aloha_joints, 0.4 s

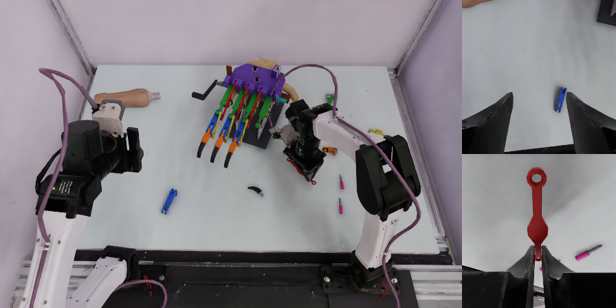R joints 23 109 78 -60 -1 -18, 289 -191 50, -2 1 -100, 65 -76 -2, 6. L joints -5 47 62 -49 0 0, 241 284 268, 83 -9 -55, -10 -99 1, 62. Camera -174 18 958, 51 2 -86, 2 -100 -1
[-0.088, 0.817, 1.077, -0.850, 0.006, 0.001, 0.72, 0.401, 1.910, 1.365, -1.042, -0.025, -0.308, 0.07]

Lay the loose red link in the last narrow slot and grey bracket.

[-0.088, 0.817, 1.077, -0.850, 0.006, 0.001, 0.73, 0.324, 1.586, 1.148, -0.690, -0.323, 0.057, 0.00]
